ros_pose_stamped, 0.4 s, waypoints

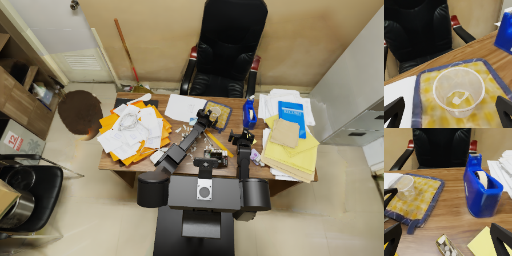R 440 -229 165, 92 0 -39, -1 -100 -4, 99. L 597 -51 101, 85 -44 -29, -49 -87 -12, 99. Camera -159 48 1349, 46 1 -89, 6 -100 2
right_pose: {position: {x: 0.4402, y: -0.2291, z: 0.1650}, orientation: {x: -0.834, y: 0.017, z: -0.552, w: 0.014}}
right_gripper: {position: 0.0993}
left_pose: {position: {x: 0.5969, y: -0.0507, z: 0.1005}, orientation: {x: 0.767, y: -0.239, z: 0.586, w: 0.101}}
left_gripper: {position: 0.0995}

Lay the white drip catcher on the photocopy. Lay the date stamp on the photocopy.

right_pose: {position: {x: 0.3557, y: -0.2834, z: 0.1592}, orientation: {x: -0.896, y: 0.009, z: -0.444, w: 0.008}}
right_gripper: {position: 0.0926}
left_pose: {position: {x: 0.4975, y: 0.0193, z: 0.1397}, orientation: {x: 0.844, y: -0.118, z: 0.524, w: 0.014}}
left_gripper: {position: 0.0996}
